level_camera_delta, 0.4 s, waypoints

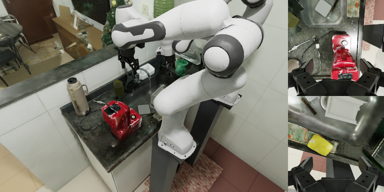R 203 746 1019, 23 97 0, 40 -10 91, 85. L -84 567 779, -1 100 -1, 69 0 -72, 85. Camera 1007, 0 70 71, 100 0 0

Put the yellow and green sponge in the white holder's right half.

R503591447492428494500
